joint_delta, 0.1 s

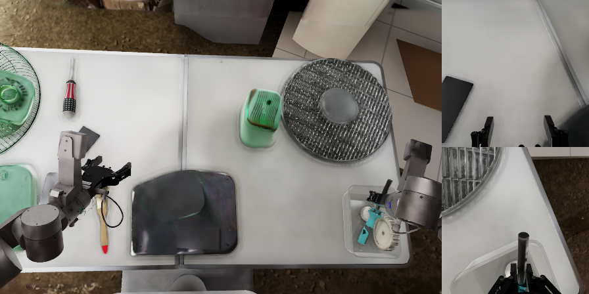R joints 22 98 -63 -117 126 21 -49, 252 -482 65, 14 -24 -96, -43 -89 16, 11. L joints 17 58 30 -127 -66 22 32, 347 183 67, 65 -29 -70, -24 -96 17, 70. Camera 147 -15 878, 29 -8 -95, -1 -100 8

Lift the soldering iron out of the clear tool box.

R498499499498499497500489 L500500500500500500500499
